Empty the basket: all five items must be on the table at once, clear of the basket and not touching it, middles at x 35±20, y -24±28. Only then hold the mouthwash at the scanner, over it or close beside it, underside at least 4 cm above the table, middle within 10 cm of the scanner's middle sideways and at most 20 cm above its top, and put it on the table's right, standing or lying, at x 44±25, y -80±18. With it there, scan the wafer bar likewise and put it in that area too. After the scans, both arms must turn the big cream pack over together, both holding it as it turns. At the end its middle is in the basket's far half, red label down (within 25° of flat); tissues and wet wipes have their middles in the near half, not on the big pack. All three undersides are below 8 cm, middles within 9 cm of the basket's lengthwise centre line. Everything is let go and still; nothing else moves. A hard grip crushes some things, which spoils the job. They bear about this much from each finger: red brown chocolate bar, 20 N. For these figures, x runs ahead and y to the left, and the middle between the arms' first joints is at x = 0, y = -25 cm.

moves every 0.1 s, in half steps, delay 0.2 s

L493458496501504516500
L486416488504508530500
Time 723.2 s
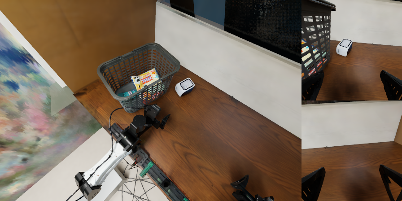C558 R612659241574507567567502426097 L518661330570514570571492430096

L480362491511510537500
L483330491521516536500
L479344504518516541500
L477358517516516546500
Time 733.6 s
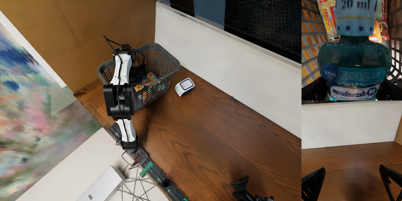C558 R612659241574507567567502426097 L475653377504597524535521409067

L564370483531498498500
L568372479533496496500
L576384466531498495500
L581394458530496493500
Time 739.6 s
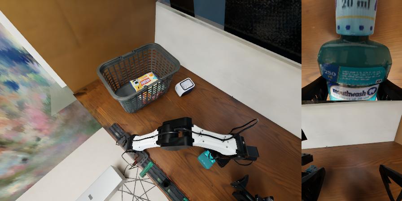C558 R612659241574507567567502426097 L583688276506599509559504420067

L479570498501500513500
L482562498501500513500
L482558498501500513500
L484558498500500511500
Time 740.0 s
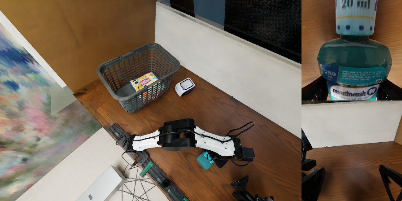C558 R612659241574507567567502426097 L583693276505599509560505420067

L484558498500502511500
L482560498501502513500
L480556500501502513500
L479550498501502513526
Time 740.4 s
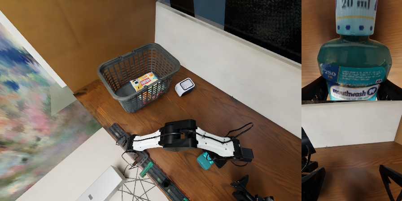C558 R612659241574507567567502426097 L584696276505599509560504420067

L479544498500502511526
L480542500501502510514
L477542500501502513500
L475542500501502513500
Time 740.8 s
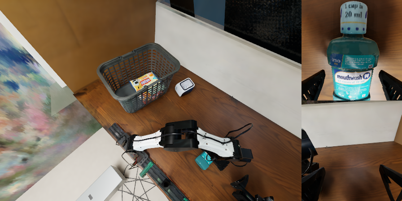C558 R612659241574507567567502426097 L585697276505599509560504420092

L477538500501500513500
L483532500501502510500
L490518498
L496506499
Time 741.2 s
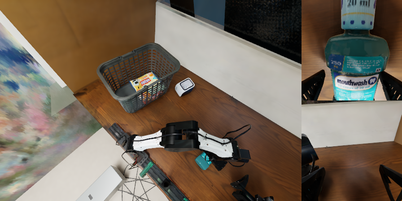C558 R612659241574507567567502426097 L582701276500600510559508420092

hold
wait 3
L510478499
L516458499
L520424498
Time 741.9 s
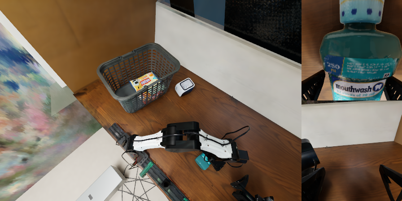C558 R612659241574507567567502426097 L581702276499600510559508420092

L527398496499500493500
L514380517499498490500
L505368537500498486500
L486358561502498484487
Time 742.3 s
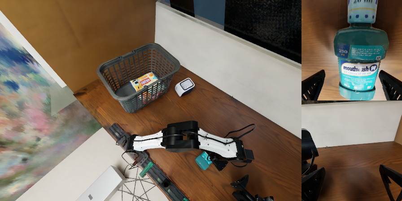C558 R612659241574507567567502426097 L580692276494599510559512420092

L486342583503496477487
L497372566503498477494
L489382572506498477500
L472390583507500482500
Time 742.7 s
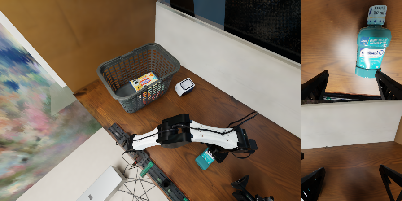C558 R612659241574507567567502426097 L576676285495599510561511421080

L453382604510498482500
L444376618512498480500
L433386618514498480500
L426398613514500483500
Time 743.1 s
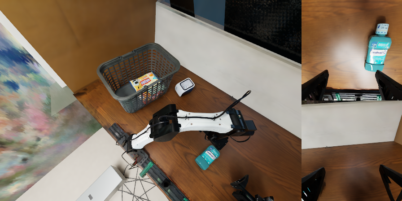C558 R612659241574507567567502426097 L571662297502599511563507423080

L429416599514502486500
L436426587514502489500
L441436574513504490500
L452450554511504495500
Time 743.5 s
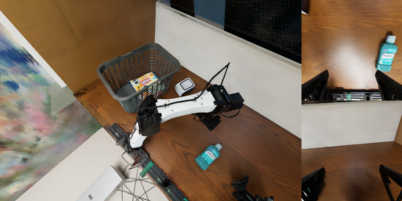C558 R612659241574507567567502426097 L561650314510598515566505425080

L450450554510502493500
L445446558511502492500
L438438568512500489500
L450444549510500490500
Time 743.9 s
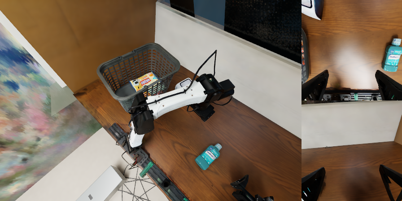C558 R612659241574507567567502426097 L556645323512598518566506425080

L450446546510502490500
L451444550510502487500
L441436563512500486500
L454440544512502486500
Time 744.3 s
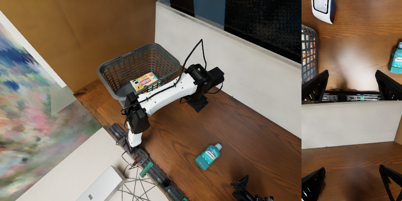C558 R612659241574507567567502426097 L549641332514597522567506426080

L455436543513504485500
L454432547513504482500
L447424560514502480500
L461428543513504482500
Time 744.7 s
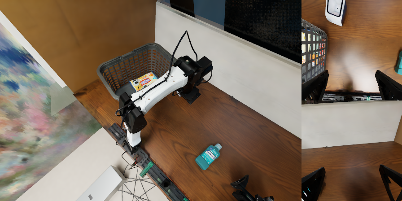C558 R612659241574507567567502426097 L541637341516596524569507428080

L460432539514506483500
L453434543514506483500
L441432554516502482500
L456434537514504483500
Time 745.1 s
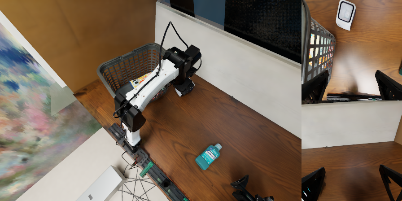C558 R612659241574507567567502426097 L534633350520594527570506429080

L457438536516506485500
L453438543516506485500
L440440553516504485500
L457448539514506486500
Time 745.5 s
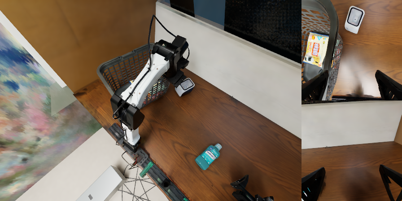C558 R612659241574507567567502426097 L526629358524592530571505430080

L458464537510508490500
L455472546509510492500
L442474558510506490500
L458476540509508492500
